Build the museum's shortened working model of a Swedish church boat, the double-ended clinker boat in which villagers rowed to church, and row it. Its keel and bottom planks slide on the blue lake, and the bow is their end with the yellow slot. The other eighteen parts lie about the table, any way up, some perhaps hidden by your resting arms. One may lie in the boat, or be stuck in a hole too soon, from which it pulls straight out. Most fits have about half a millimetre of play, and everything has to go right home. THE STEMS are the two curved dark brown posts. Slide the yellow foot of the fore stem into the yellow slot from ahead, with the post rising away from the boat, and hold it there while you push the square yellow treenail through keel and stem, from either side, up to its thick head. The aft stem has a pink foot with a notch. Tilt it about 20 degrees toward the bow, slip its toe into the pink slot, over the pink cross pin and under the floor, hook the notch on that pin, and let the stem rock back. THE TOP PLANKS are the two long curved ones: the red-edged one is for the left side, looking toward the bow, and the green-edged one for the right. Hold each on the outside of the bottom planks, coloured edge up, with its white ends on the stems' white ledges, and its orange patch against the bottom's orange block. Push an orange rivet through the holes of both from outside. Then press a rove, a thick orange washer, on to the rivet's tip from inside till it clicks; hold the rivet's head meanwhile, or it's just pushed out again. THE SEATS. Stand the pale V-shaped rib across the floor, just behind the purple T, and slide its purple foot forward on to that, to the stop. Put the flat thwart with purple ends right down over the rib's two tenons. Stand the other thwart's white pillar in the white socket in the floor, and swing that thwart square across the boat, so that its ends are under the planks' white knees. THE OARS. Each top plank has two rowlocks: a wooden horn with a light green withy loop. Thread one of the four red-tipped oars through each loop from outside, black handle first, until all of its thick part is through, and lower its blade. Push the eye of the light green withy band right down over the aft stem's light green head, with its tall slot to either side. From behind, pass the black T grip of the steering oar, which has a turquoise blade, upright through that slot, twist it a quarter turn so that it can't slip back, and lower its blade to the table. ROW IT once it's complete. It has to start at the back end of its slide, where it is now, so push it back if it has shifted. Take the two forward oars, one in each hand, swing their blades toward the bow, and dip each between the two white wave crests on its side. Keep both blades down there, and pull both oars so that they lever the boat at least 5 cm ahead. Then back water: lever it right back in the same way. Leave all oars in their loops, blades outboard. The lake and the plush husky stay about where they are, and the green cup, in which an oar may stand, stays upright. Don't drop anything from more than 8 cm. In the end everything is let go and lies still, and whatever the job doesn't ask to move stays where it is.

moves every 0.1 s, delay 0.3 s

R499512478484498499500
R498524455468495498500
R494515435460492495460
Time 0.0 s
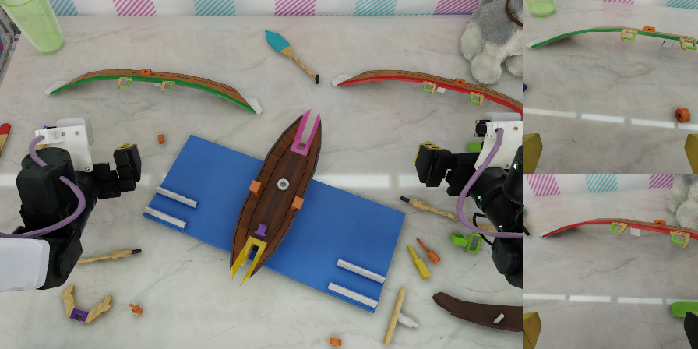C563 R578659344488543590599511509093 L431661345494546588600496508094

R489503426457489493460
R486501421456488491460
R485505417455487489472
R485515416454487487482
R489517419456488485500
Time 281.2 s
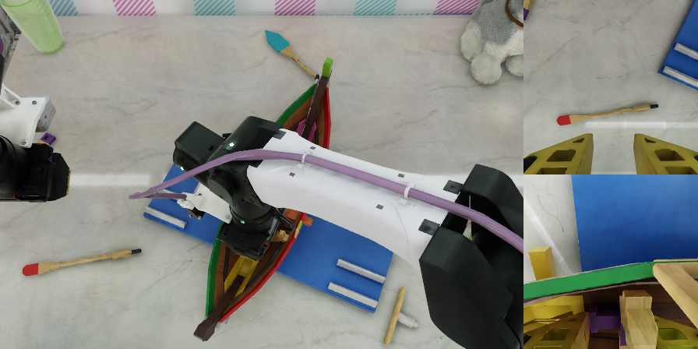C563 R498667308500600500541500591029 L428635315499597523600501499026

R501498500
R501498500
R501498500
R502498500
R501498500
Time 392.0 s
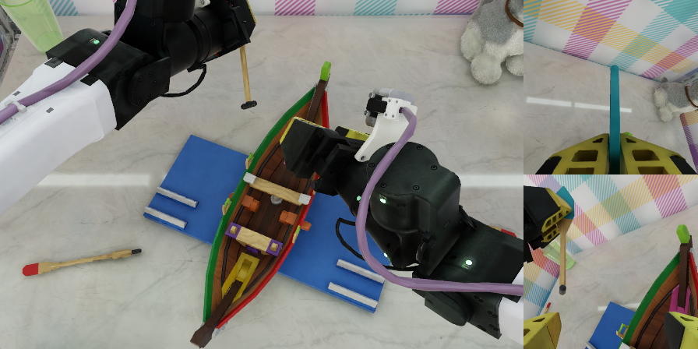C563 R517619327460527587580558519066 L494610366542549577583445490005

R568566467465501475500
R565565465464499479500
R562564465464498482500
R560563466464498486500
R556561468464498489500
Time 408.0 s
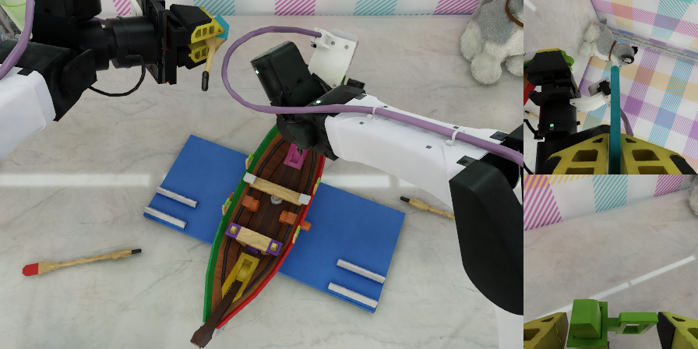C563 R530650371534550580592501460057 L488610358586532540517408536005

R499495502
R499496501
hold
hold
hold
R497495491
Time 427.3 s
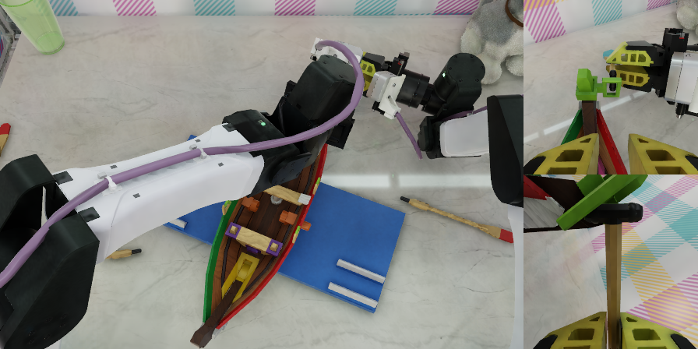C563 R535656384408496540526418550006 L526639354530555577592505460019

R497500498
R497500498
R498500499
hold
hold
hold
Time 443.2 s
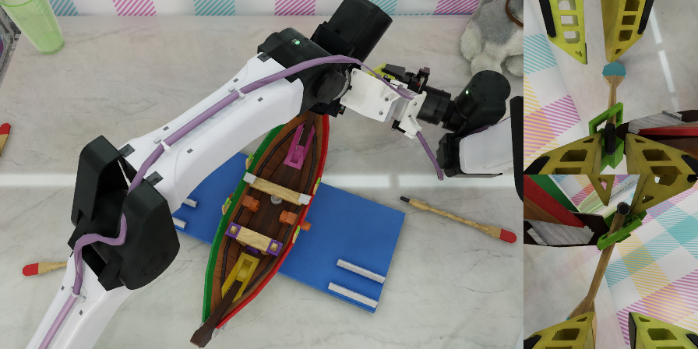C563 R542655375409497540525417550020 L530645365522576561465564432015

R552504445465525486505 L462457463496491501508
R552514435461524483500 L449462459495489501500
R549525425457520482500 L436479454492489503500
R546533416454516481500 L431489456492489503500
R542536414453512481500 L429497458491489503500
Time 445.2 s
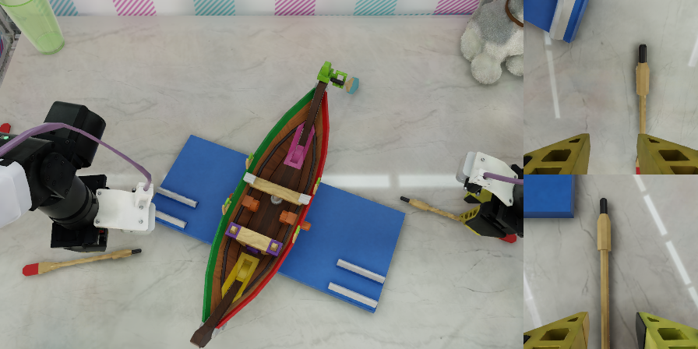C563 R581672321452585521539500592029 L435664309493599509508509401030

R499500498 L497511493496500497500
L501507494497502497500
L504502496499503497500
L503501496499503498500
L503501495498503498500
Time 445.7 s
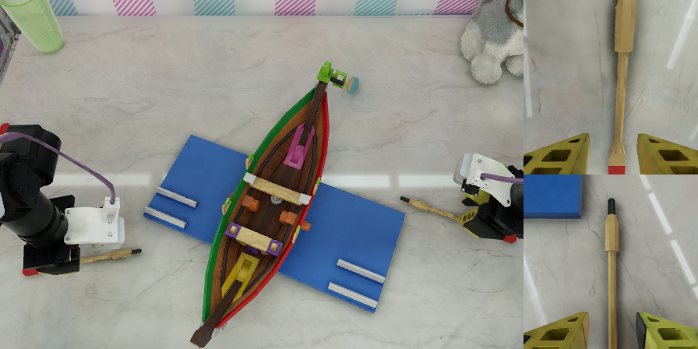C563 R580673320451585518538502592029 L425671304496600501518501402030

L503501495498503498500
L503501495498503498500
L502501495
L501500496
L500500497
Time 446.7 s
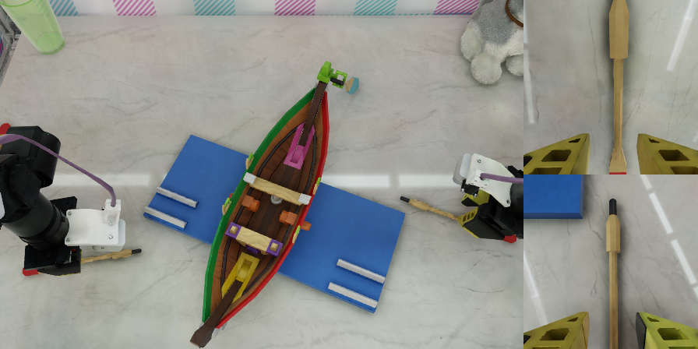C563 R580673320451585518538502592029 L426671304498600500514501401030

hold
hold
hold
hold
R498506504501501500500
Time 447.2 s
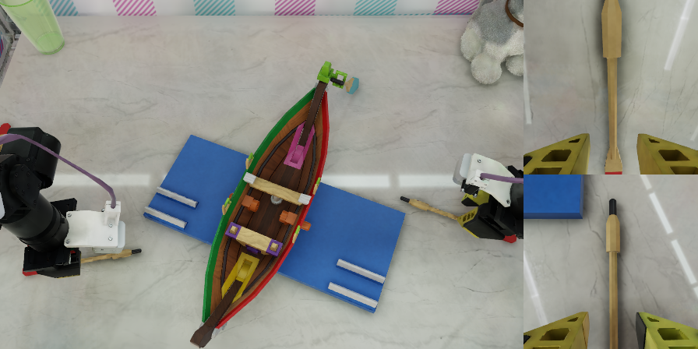C563 R580673320451585518538502592029 L426671303498600499514499401030

R496510507502501500500
R495513509503502500500
R496514509503502500500
R496513504
R495514498500501501500
R494514494
R494514493498500501500
R494513493
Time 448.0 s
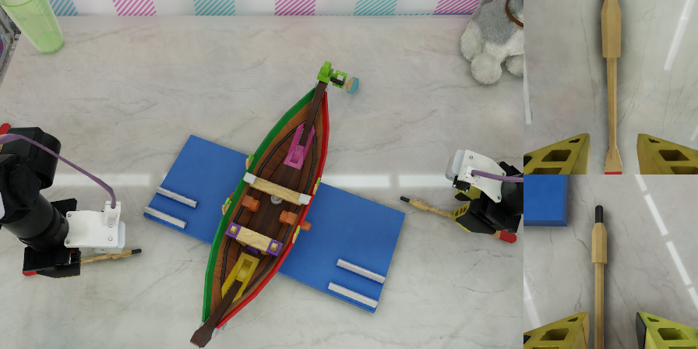C563 R579675324452585521538499592029 L426671303498600499514499401030

R496511495
R498509495
R499508495
R499507495
R499507495
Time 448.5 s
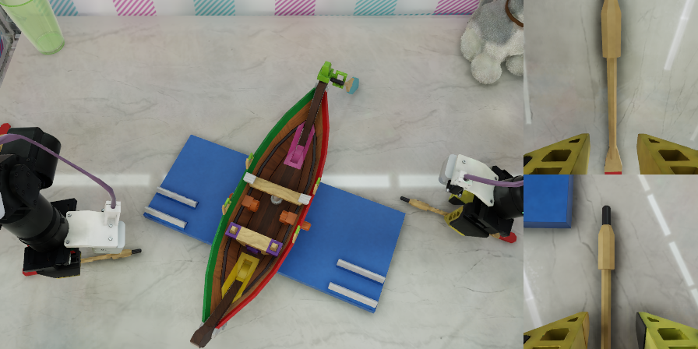C563 R577677323451585519538501593029 L426671303498600499514499401030

R499507495
R499506496
R499503498
hold
hold
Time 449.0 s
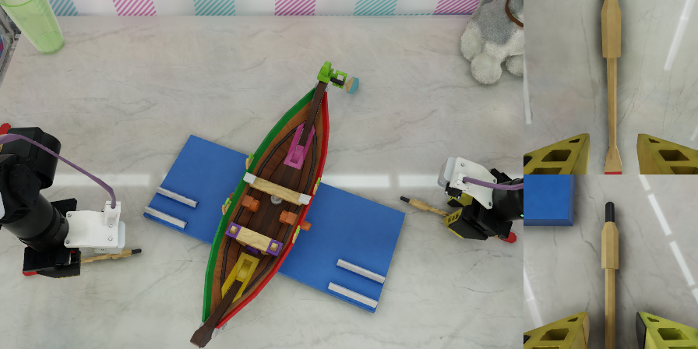C563 R577678322451585519538501593029 L426671303498600499514499401030

hold
hold
hold
R500500500499500501470
R500500500499500500470
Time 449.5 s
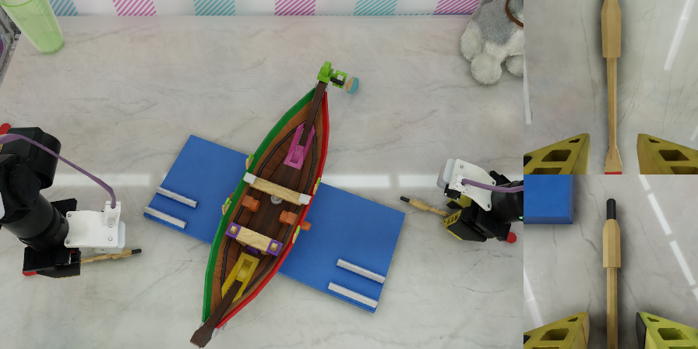C563 R577679322451585519538501592029 L426671303498600499514499401030

R500499500499500501489
R500499500500500500495
R500499500500500500495
R500499500500500500495
hold
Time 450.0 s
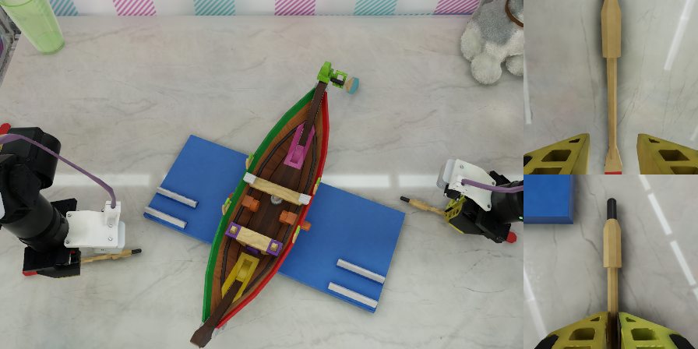C563 R577679322451585519539501592005 L426671303498600499514499401030

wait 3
R499488495497501501495
R498478490494502501495
R491462490493504500495
R485447495496505498495
R467440498500505496495
R453442496500506496495
R443452493501506497495
R441460494503507498495
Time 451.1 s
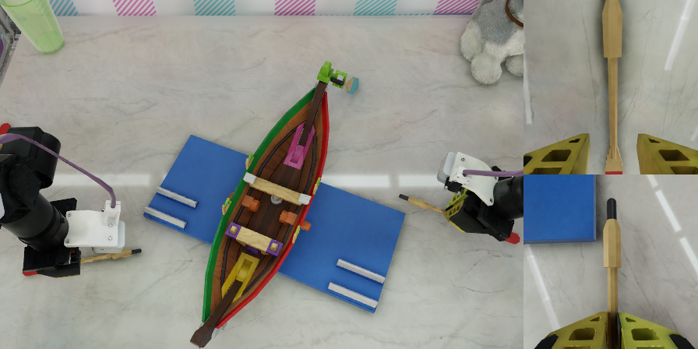C563 R572670320451586516540507591005 L426671303498600499514499401030

R450474497505506499495
R457485501507505500495
R476498504506504500495
R489507504505503500495
R498506506506503499495
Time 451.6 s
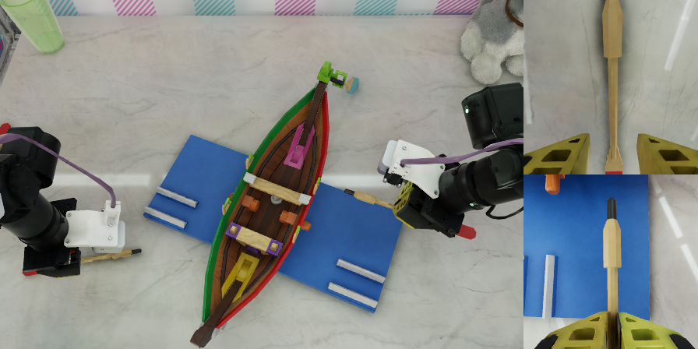C563 R547655314451586514537506593005 L426671303498600499514499401030

R500501508507502499495
R499497510507501500495
R499495511507501500495
R500496510507501500495
R500496510507501500495
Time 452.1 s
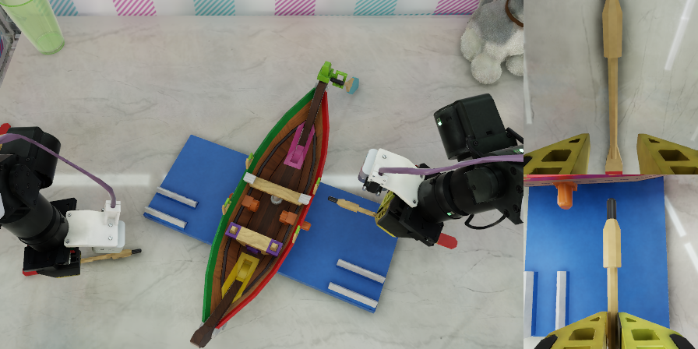C563 R543658313452586514539508592005 L426671303498600499514499401030

R500496508506500500495
R500496505505500499495
R500496503503500500495
R500497501
hold
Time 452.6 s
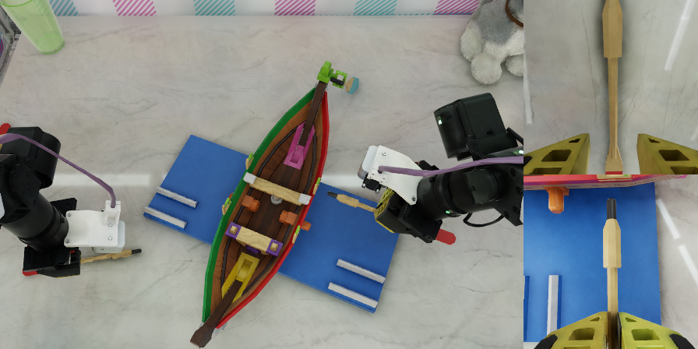C563 R543658315452586517540504592005 L426671303498600499514499401030

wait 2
R498501501
R495500502500501501495
R494500503
R492500504
R491501504500500500495
R493501504
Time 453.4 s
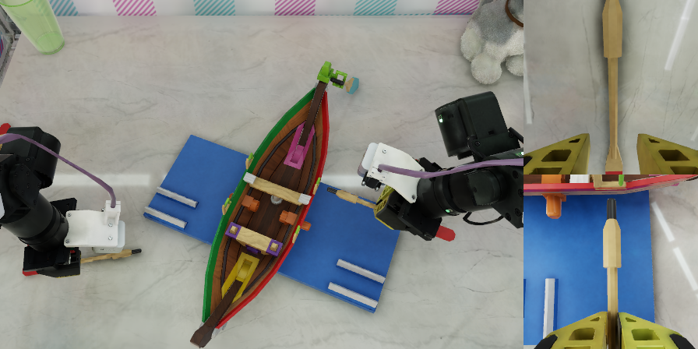C563 R542656315452585520540502592005 L426671303498600499514499401030

R496502504
R498502505
R499502505
R499502504
R498502504
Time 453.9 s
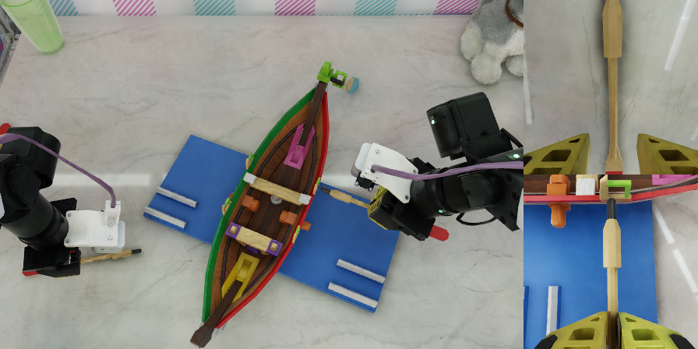C563 R540656315451585520540501592005 L426671303498600499514499401030

R498502504
R499500504
R499498503
R498496503
R499496503
R499498502
hold
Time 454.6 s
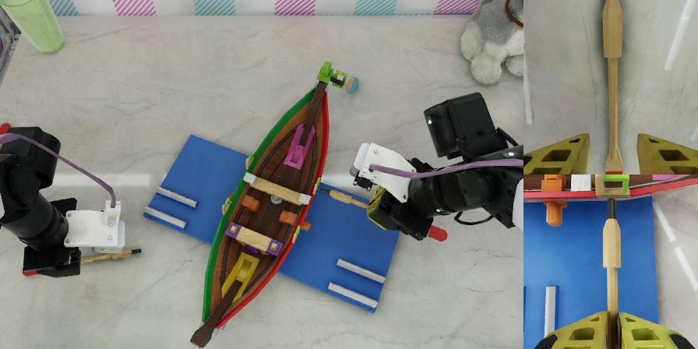C563 R540657316452585519540502591005 L426671303498600499514499401030

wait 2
R498501500
R495500502
R493500502
R493499503
R496499503
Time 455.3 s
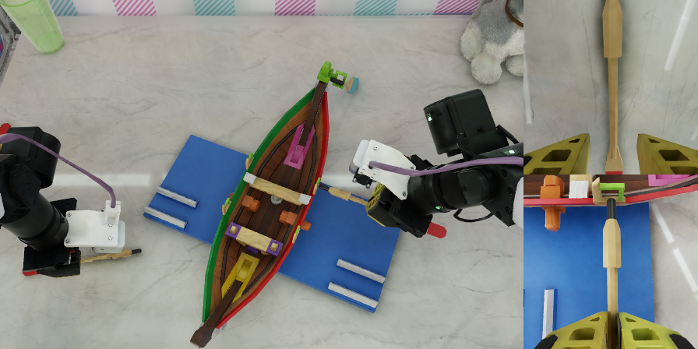C563 R540657317451585520540502592005 L426671303498600499514499401030

R498499502
R499499502
hold
hold
R496499504
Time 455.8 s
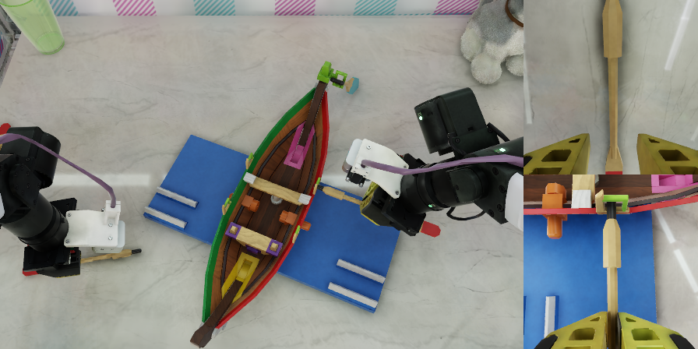C563 R538657317451585519540502592005 L426671303498600499514499401030

R492499506501501500495
R489499506
R489499506
R489499506
R489499507
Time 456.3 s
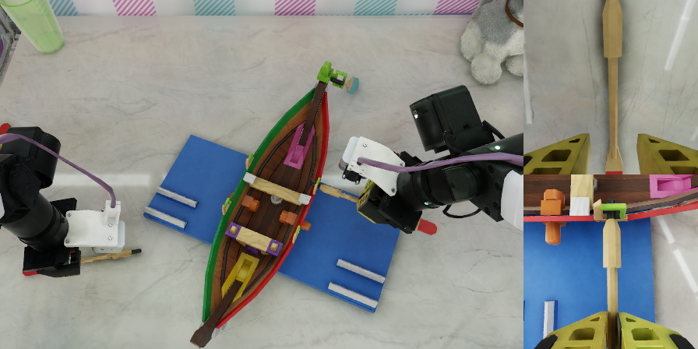C563 R536657318451585520540502592005 L426671303498600499514499401030

R489500506
R489500506
R493500504
R493500504
R494500504
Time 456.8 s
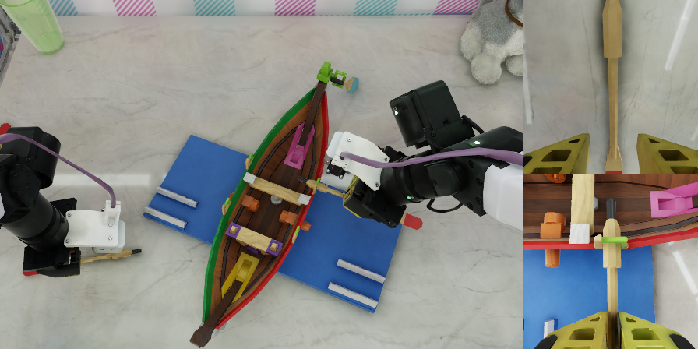C563 R531656320452585520540501592005 L426671303498600499514499401030

R493500504
R493500504
R492500504
R493500504
R495500503
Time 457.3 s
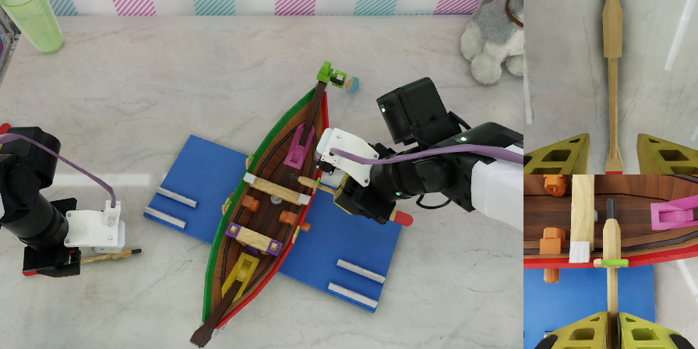C563 R528656321452585520540501591005 L426671303498600499514499401030

R498500502
hold
hold
hold
R495496506505499508495
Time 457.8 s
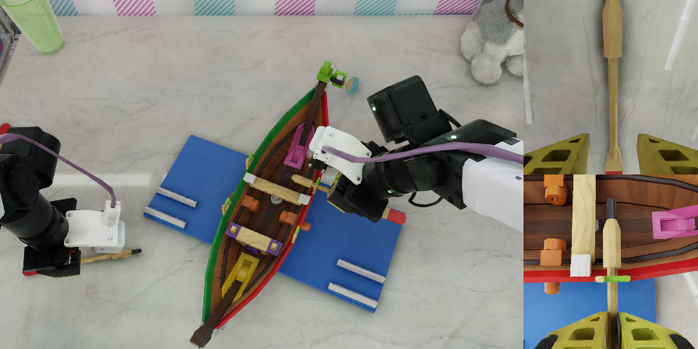C563 R526656322452585520541502591005 L426671303498600499514499401030

R490491511509498516495
R491492509511498523495
R494493503512497526495
R497489503514498528495
R495485503515498528495
R496485503515498528495
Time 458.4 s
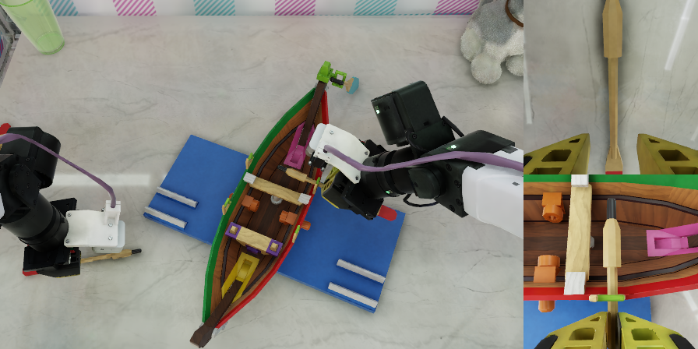C563 R524657324442578525540500592005 L426671303498600499514499401030

R497485503515498528495
R498488501513498525495
R499491499511498522495
R501499497507498516495
R504506494503499511495
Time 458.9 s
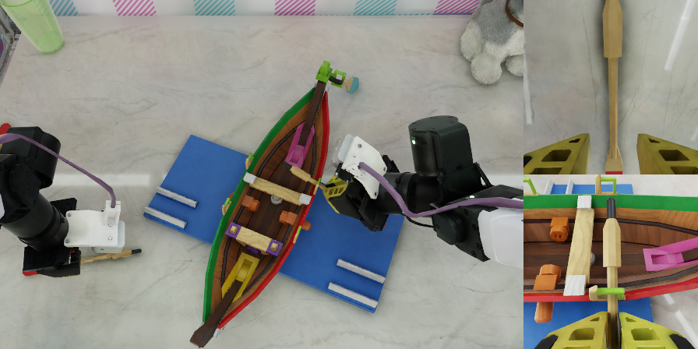C563 R524658324425557533540500591005 L426671303498600499514499401030

R504504494501499507495
R504504494500499504495
R504504494
R505504493
R505505493
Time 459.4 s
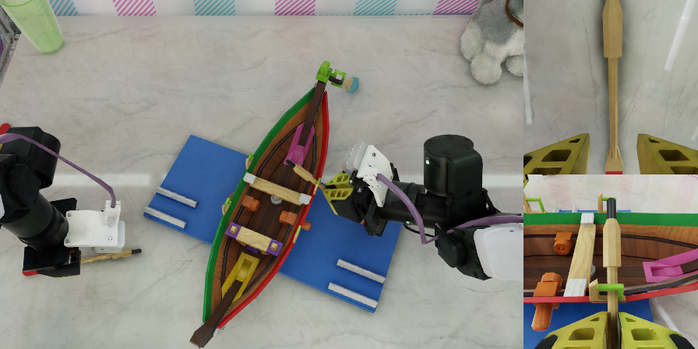C563 R523659325416540536540500592005 L426671303498600499514499401030

R505505493
R504503494
R501501495
R500500496
R499500497
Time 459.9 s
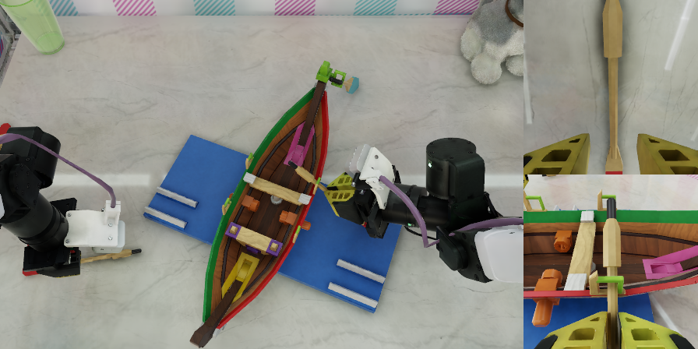C563 R524659324416540537540501591005 L426671303498600499514499401030

hold
hold
hold
hold
R500500500500500500515
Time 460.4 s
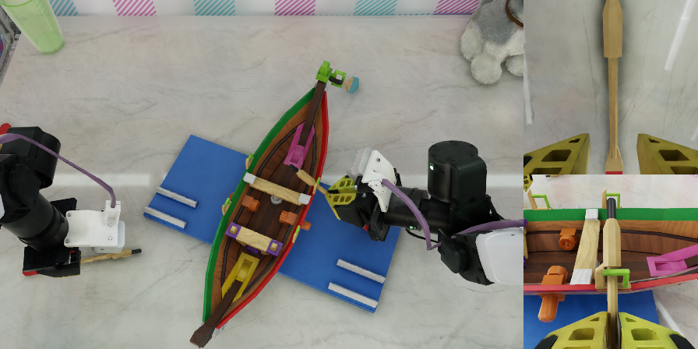C563 R524660323415539536539501592005 L426671303498600499514499401030

R500500500500500500515
R500500500500500500512
hold
hold
hold
hold
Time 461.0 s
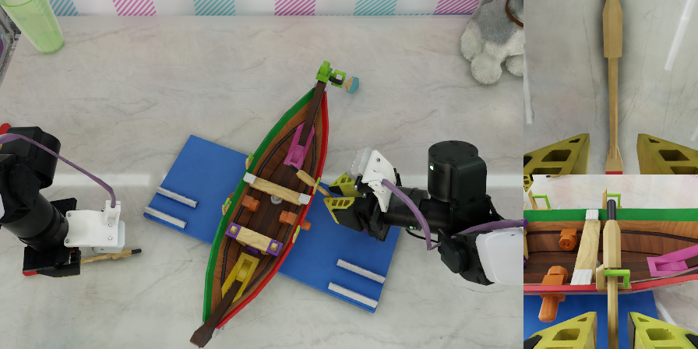C563 R524660323415539536539501592019 L426671303498600499514499401030

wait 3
L498507502501499501500
L496511503502499501500
L495515504503499502500
L495518501
L496519495
L497518493497499501500
L497518490495499501500
L497518488494499501500
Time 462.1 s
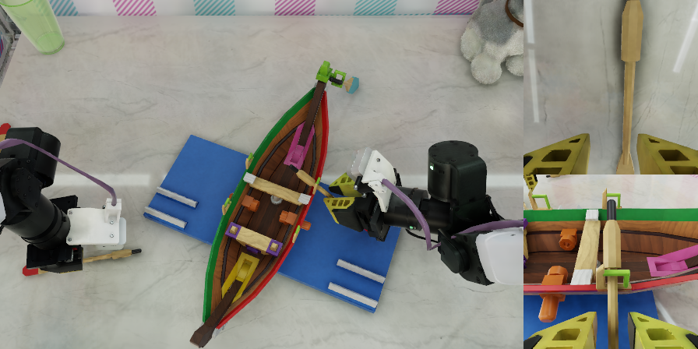C563 R524660323415539536539501592019 L426673306498600504515505401030

L497518487494499501500
L497516488495499501500
L497513490495499500500
L497511491496499500500
L498511490496499501500
